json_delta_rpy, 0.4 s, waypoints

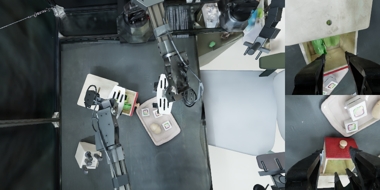R -58 -68 139, 25 2 -97, 15 99 6, 44. L 89 -66 120, -7 -27 -96, -39 -88 27, 36. Camera -1 -1 810, -1 -12 -99, -100 7 0

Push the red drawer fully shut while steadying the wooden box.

{"right": {"position": {"x": 49.3, "y": 33.8, "z": -49.6}, "rotation": {"roll": -8.0, "pitch": -18.0, "yaw": -9.8}}, "left": {"position": {"x": 112.7, "y": -24.5, "z": 31.8}, "rotation": {"roll": -13.5, "pitch": -14.7, "yaw": -28.8}, "grip": 0.00}}
